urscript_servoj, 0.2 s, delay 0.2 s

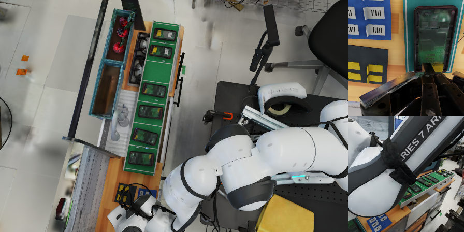R joints 18 68 15 -80 -44 153 54, 620 381 53, 20 2 -98, -12 99 0, 1. Camera 455 201 1291, 5 -24 -97, -98 -19 0
servoj([0.3118, 1.1803, 0.2695, -1.4020, -0.7663, 2.6642, 0.9470])
rq_move(253)

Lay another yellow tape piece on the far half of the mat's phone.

servoj([0.2963, 1.2315, 0.2966, -1.3491, -0.7517, 2.6340, 0.8862])
rq_move(255)
